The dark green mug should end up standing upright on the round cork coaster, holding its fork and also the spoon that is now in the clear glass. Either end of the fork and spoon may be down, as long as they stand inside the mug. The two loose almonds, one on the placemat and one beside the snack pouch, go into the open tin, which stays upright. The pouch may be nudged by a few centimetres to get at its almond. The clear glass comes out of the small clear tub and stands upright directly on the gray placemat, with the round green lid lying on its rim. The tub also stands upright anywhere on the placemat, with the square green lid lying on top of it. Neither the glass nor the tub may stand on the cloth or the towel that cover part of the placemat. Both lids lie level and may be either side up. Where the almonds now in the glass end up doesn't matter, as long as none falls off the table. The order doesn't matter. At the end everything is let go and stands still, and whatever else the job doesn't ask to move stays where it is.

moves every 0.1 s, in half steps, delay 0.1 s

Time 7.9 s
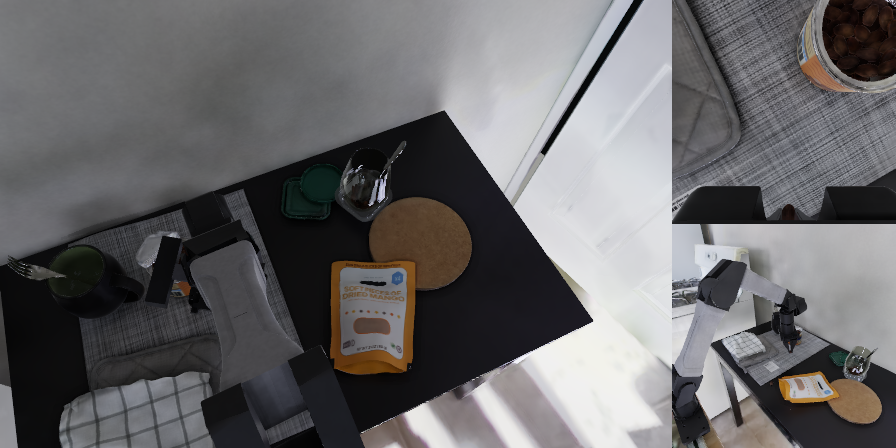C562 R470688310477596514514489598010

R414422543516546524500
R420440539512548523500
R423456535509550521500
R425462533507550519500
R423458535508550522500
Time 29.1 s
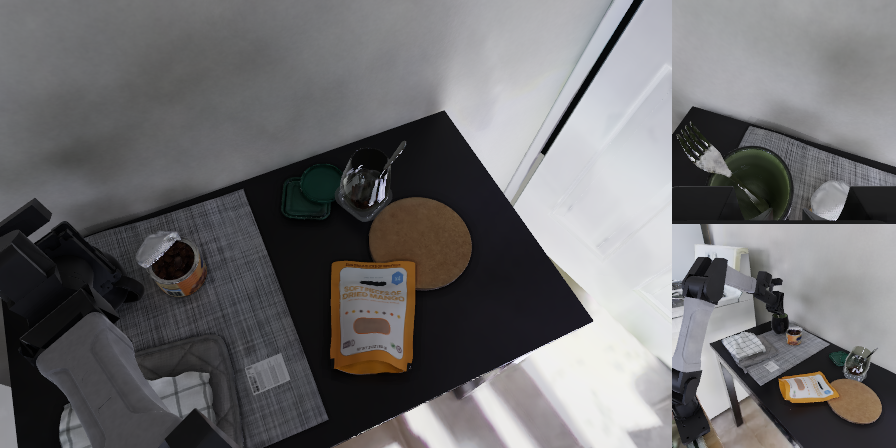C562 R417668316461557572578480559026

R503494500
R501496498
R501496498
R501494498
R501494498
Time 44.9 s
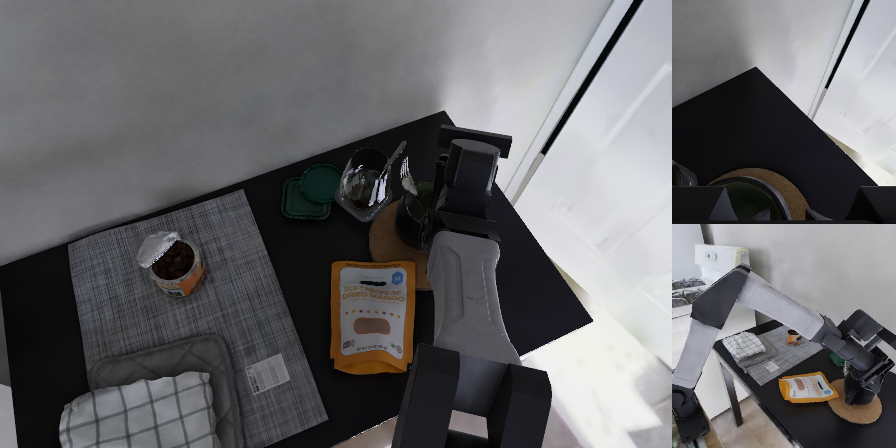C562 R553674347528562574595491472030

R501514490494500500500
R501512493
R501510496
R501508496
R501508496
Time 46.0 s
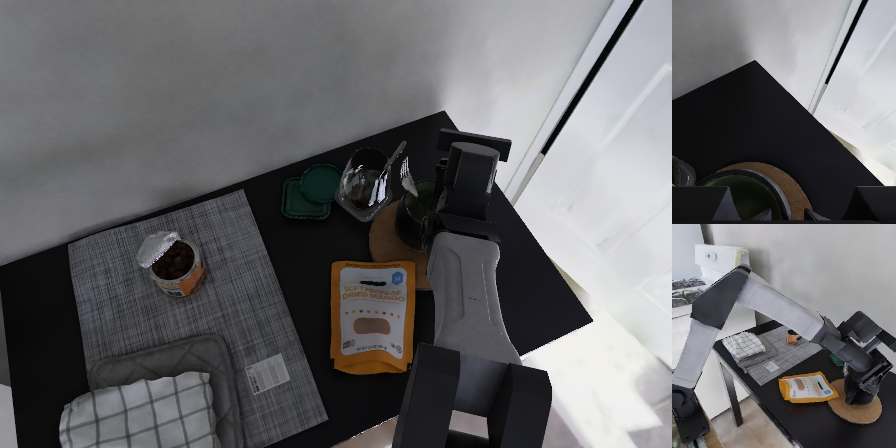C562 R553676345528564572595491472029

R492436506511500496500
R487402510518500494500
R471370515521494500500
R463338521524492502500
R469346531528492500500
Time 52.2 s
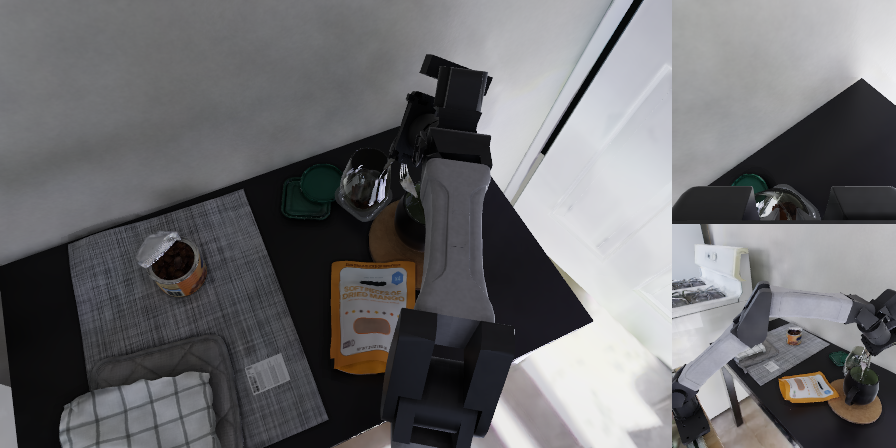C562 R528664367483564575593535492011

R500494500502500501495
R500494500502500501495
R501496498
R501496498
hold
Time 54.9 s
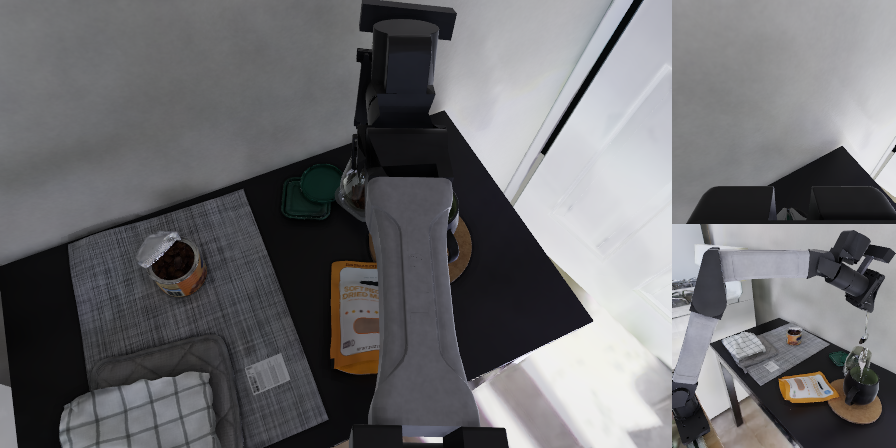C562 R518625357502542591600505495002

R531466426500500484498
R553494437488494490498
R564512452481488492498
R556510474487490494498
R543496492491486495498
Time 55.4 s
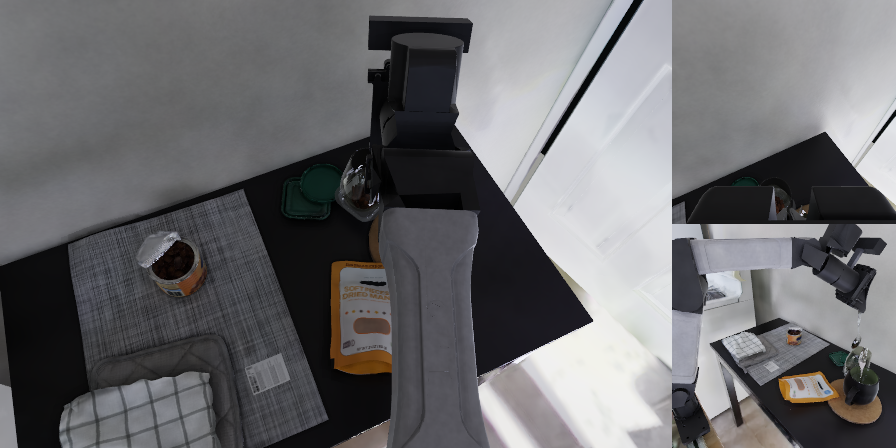C562 R527626346504551586600499496002

R530490502493484496499
R525494511495482496498
R525504514495486496498
R525512514493488496498
R520508514494488498498
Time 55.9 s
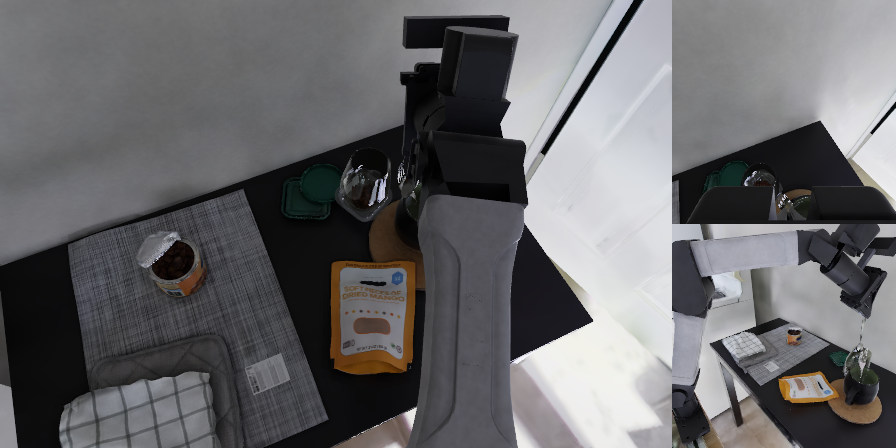C562 R532626344498557582600499503002

R520502514497490497499
R521500512498490496498
R521500512498492496498
R521502512497492497498
R518504513498494499498
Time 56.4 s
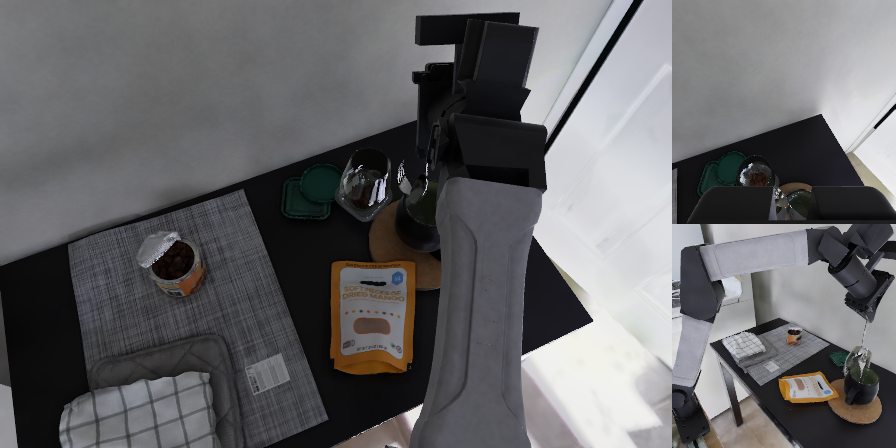C562 R535627345495561579600499506002

R512502513501494498498
R508500509
R505498510
R506498508
R508498509
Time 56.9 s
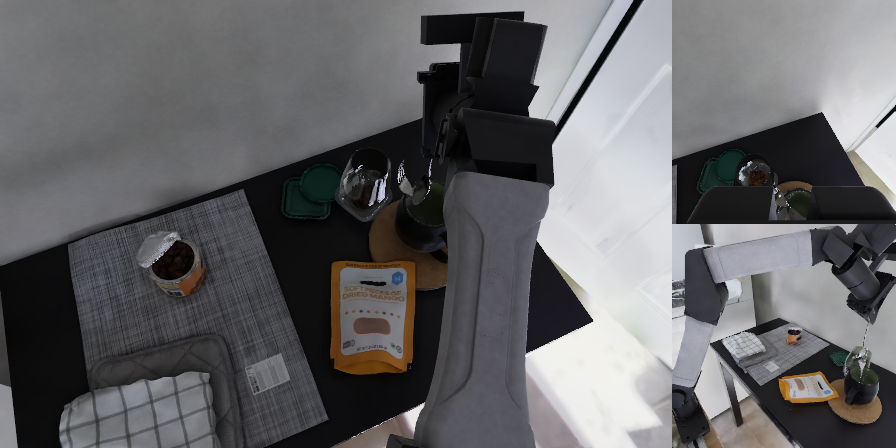C562 R535628345494561579600500508002

R506498508
R506500505
hold
hold
hold
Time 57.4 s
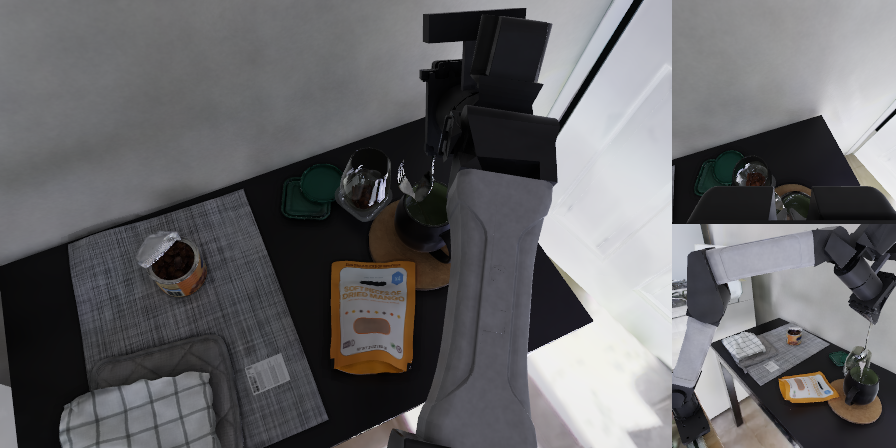C562 R536628346493560580600499509002

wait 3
R504516501500502497499
R509532502
R508562499498502496498
R506588487494502498499
R502586479494502498499
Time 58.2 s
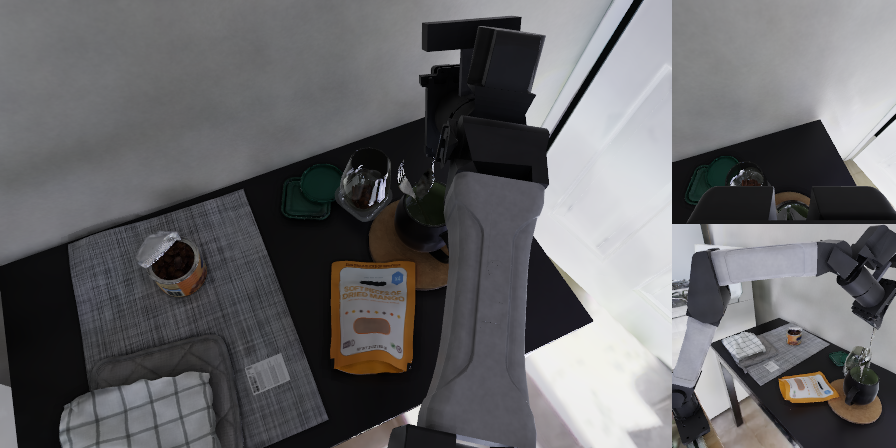C562 R538638350494559580600498509002

R501560474
R495524475
R497512476
R496504481507502498499
R497506479505502497499
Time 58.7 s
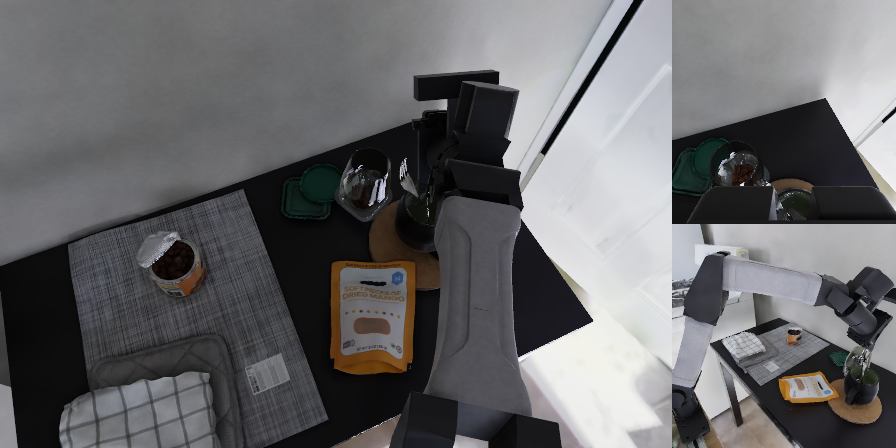C562 R538652349494561579600498509002

R497508479
R497506479
R497498482
R497498482
R497498482
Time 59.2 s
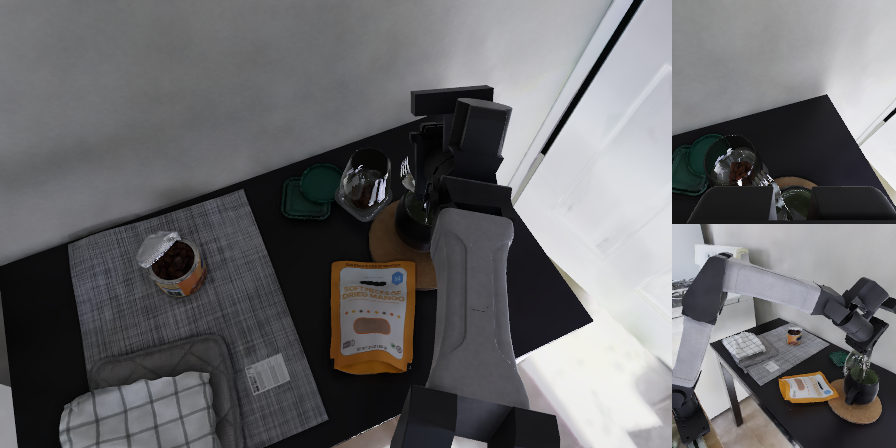C562 R538657349494561579600498509002

R497498482
R497500482
R497496482
R497492482
R497488482
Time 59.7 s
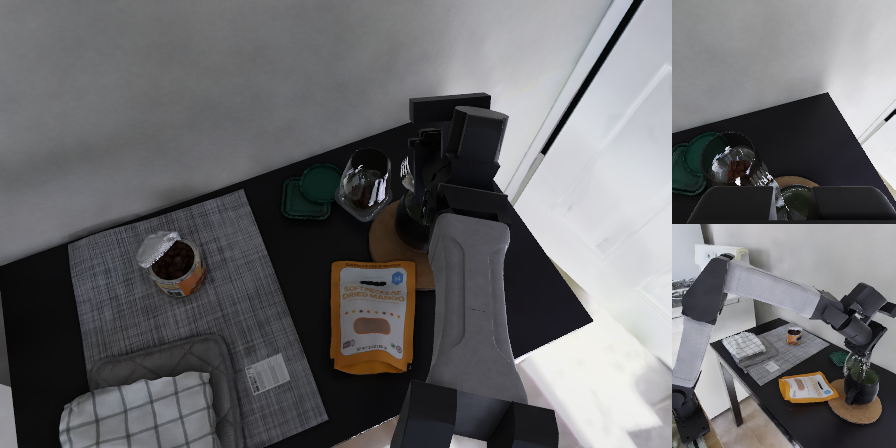C562 R538659348494561579600498509002

R497486482
R497486482
R497486482
R498482487
R500480494504502498527
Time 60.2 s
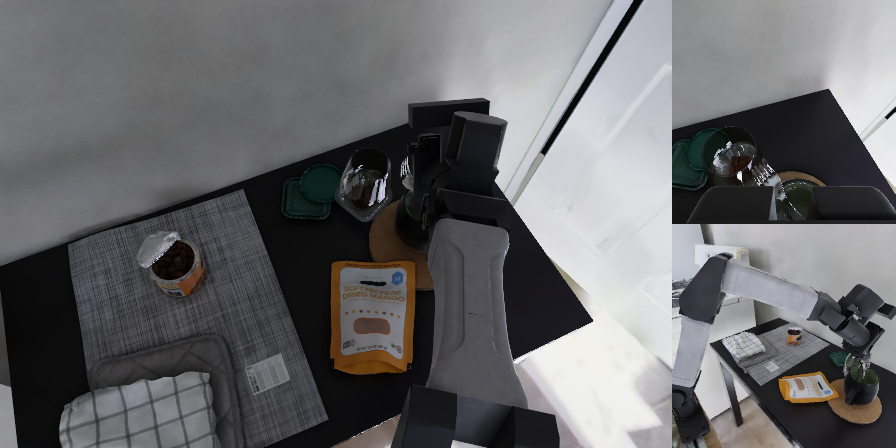C562 R538659347494561579600498509002

R500488497503502500527
R500500497500502500521
R500510497
R498512499
R500508500
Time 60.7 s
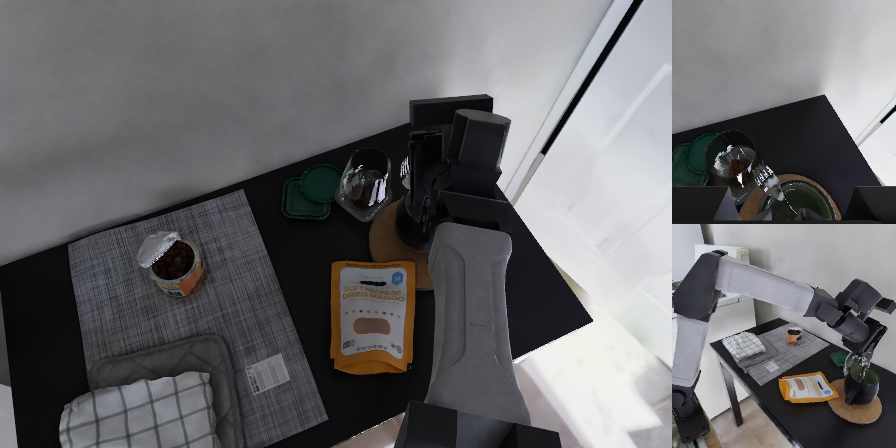C562 R538656346495559581600496509028

R500508500
R500508500
R499508502
R497508500
R499508502
R500508500
R500506500
R500506500
R500506500
R500506500
R500506500
R500506500
R500506500
R500506500
R499506502
R498486499503498500500
R500468497507498498500
R498430493514498496500
R496392489519500496500
R476380498523504498500
R457372511524508499500
R438404526519512506500
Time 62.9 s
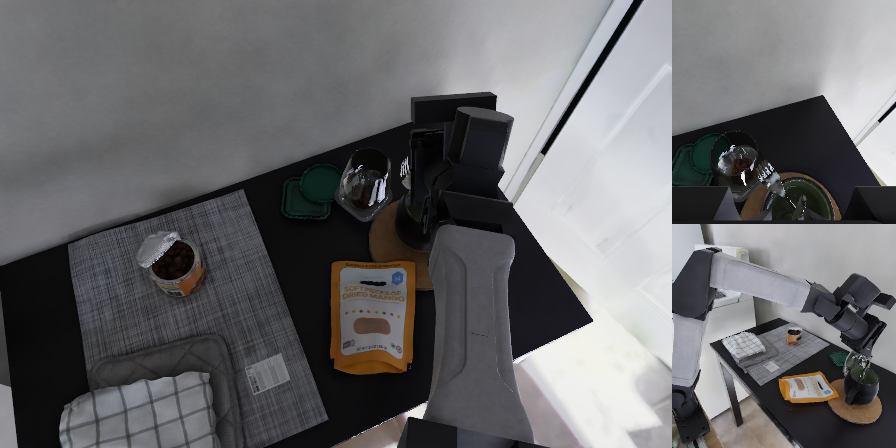C562 R536651345497558581600497506028

R426436535512516510500
R431470536508520512500
R441498539502522513500
R448526540498522514500
R451536540497522513500
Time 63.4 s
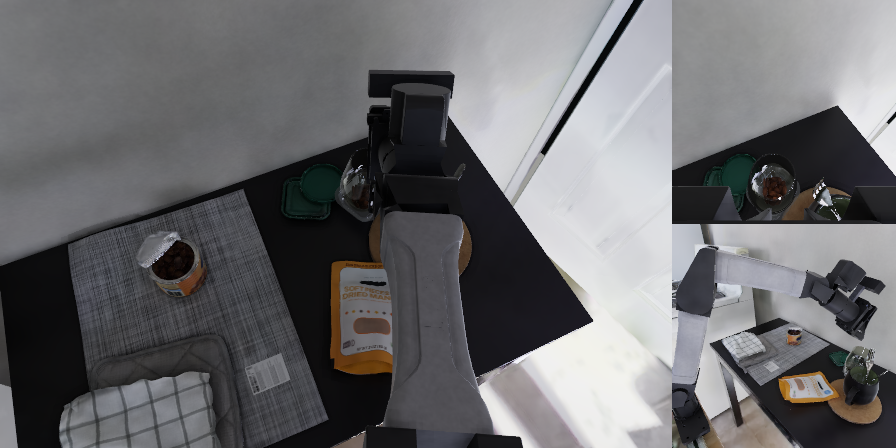C562 R521651350500558581600503498028

R469514531502518510500
R470500532506516508500
R473490535509514508500
R470494535508512506500
R473494529506508505500
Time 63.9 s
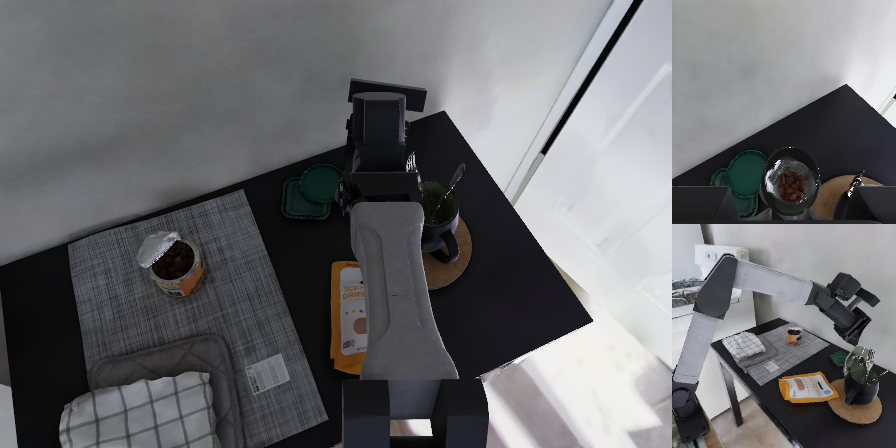C562 R515660353504562578599508488028

R477492527507506504500
R480486527509506505500
R481484529510506503500
R480482527510504503500
R481482526509504502500
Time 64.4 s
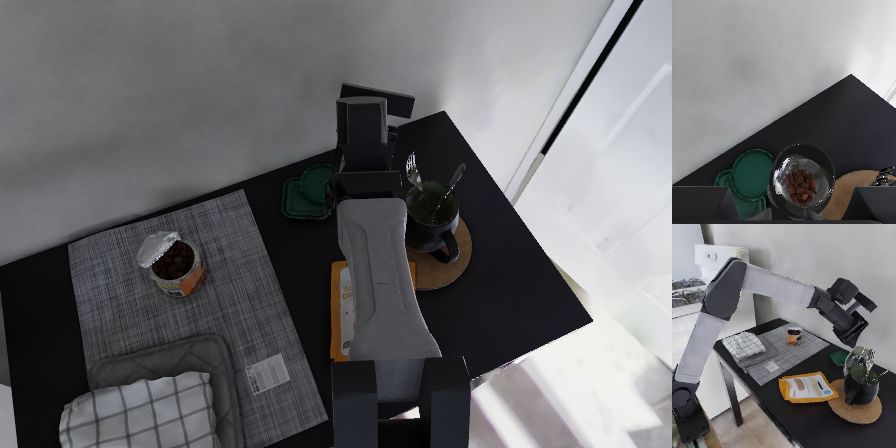C562 R512664354506564577598510484028

R481482526509504502500
R481482526509504502500
R482482524509502502500
R485478524509500502500
R489474522509500502500
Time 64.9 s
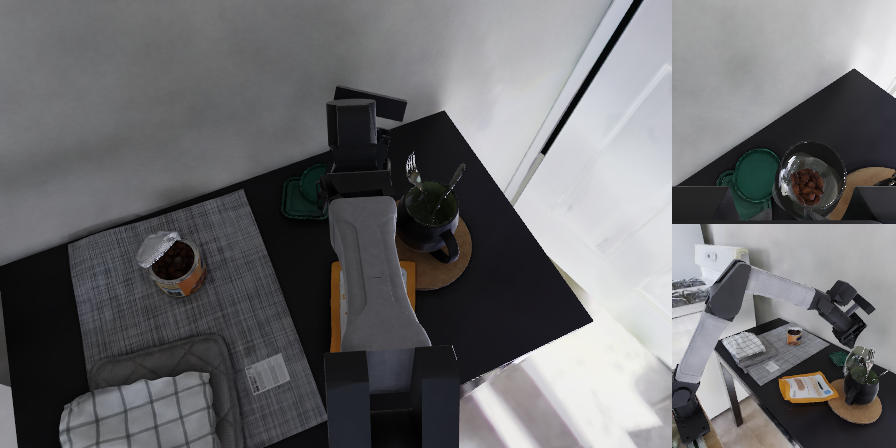C562 R510666355507565576598511482028

R490470521510500501500
R492470519510500501500
R492470519510500501500
R490470518510500501500
R491474516507498501500
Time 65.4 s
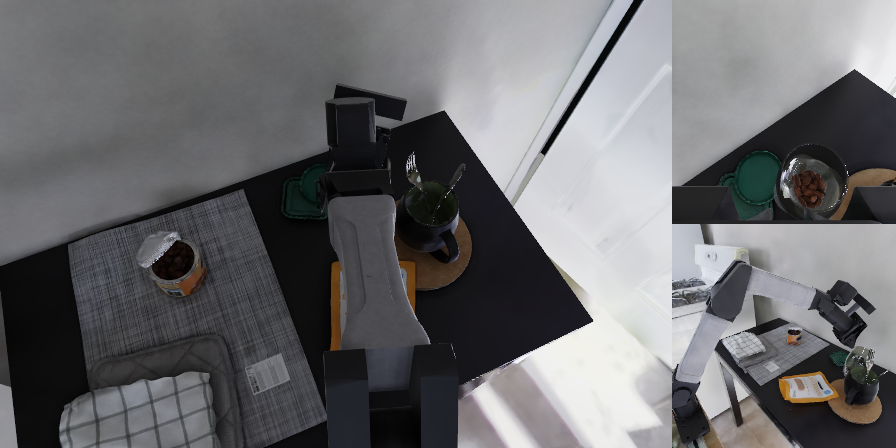C562 R510665357507563577598512482028

R494484510
R497496503
R498506499
R500510497
R500508497
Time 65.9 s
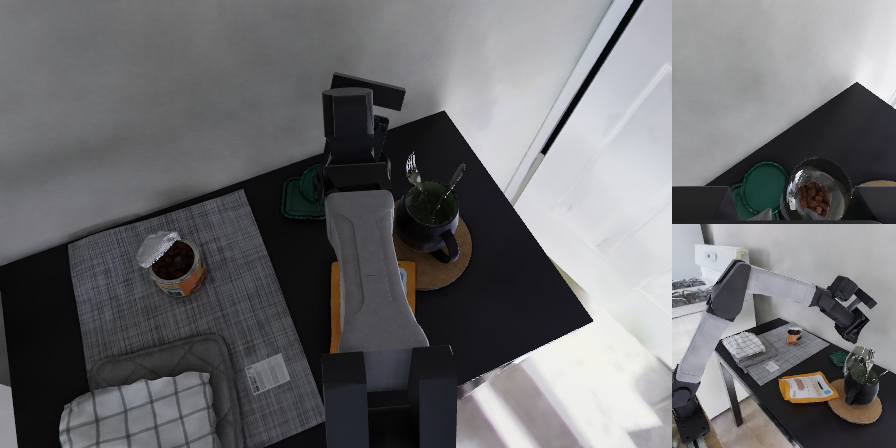C562 R509662358507561579598512482028

R500504497
hold
hold
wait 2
R504508511
R508518522
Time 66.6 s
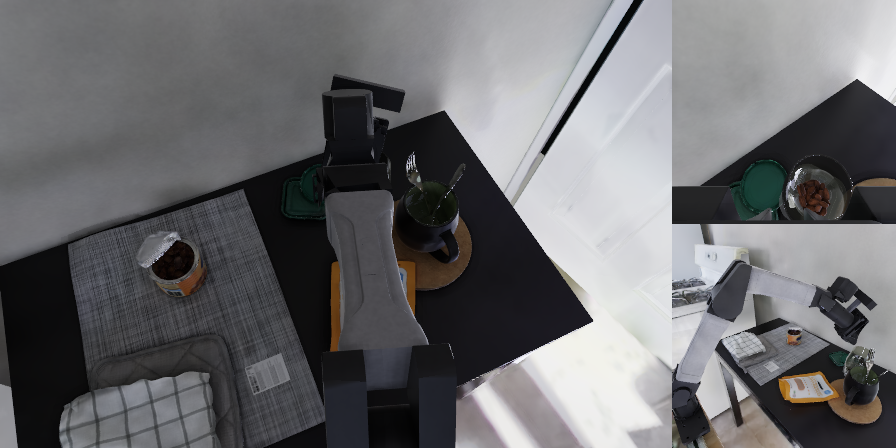C562 R509663358507561579598512482028

R508528533
R507532535
R506524534
R505510528
R505502522
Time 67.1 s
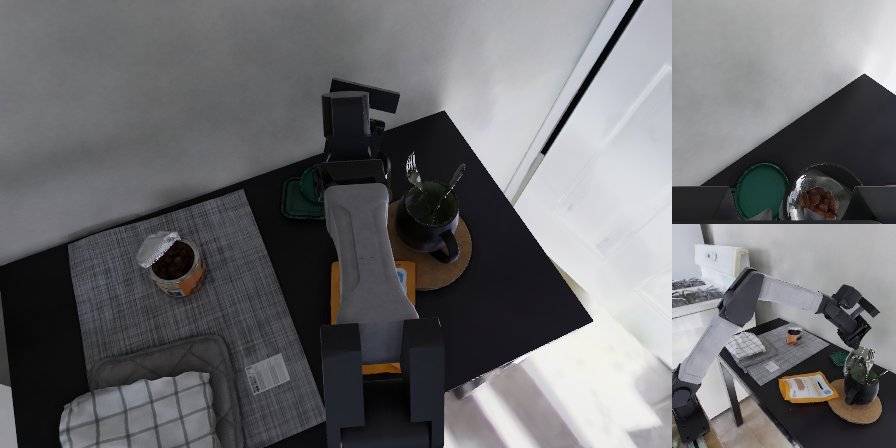C562 R508670363507563577598512482028

R507502519506500500500
R507504519
R507508516
R510506513
R510506513
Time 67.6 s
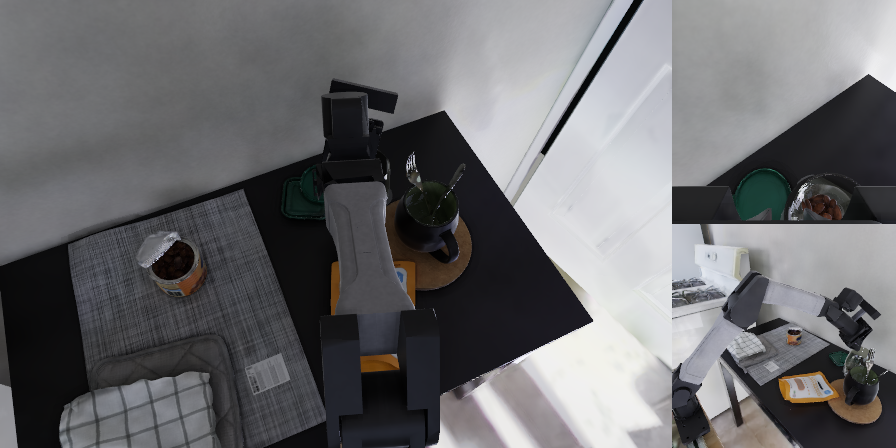C562 R508673365507563578598512482028

R508506515
R508504512
R509500511
R509494508
R509492508
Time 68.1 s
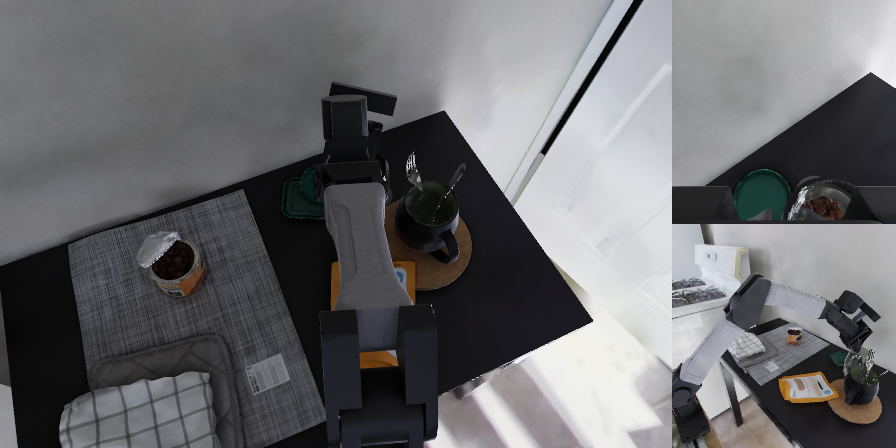C562 R508674366507563578598512482028

R509494508
R509494508
R509494508503500500495
R509496505503500500495
R507498504502500501495
R504500501500500500495
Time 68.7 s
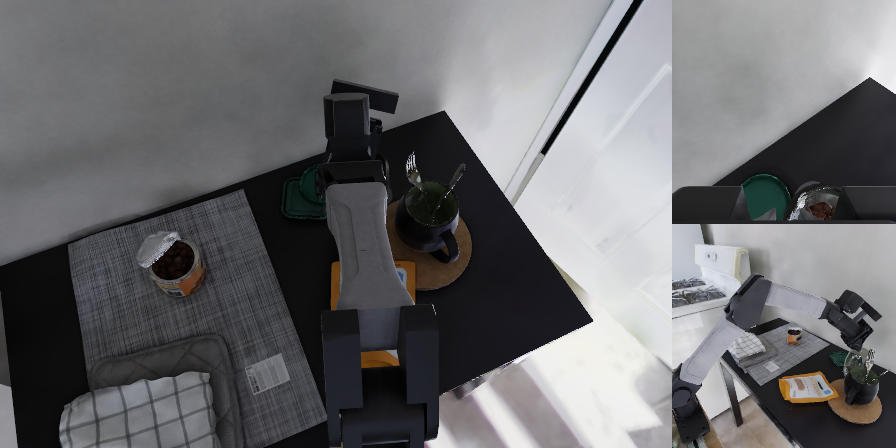C562 R509673367507561579598512482021

R501502498500500500495
R498502499500500500495
R498502499500500500495
R497502497500500500495
R498502499500500500495
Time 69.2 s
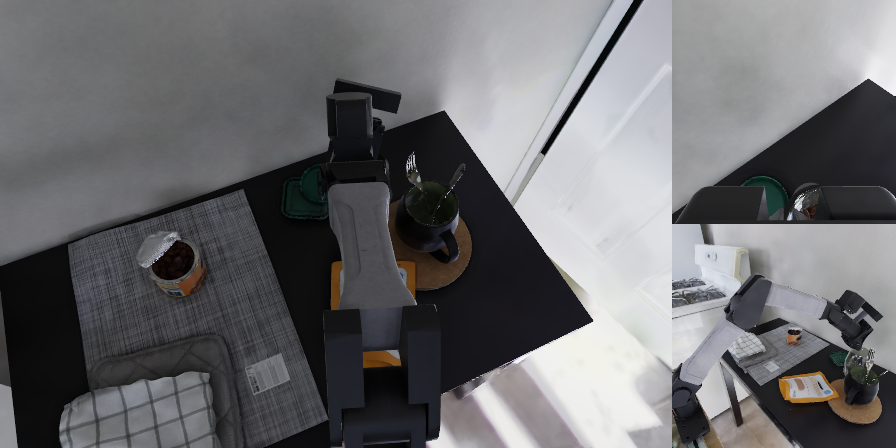C562 R509673367507561579598512482006

R498502499498500499495
R498502499498500499495
R498502499498500499495
R498502499500500500495
R498502499500500500509
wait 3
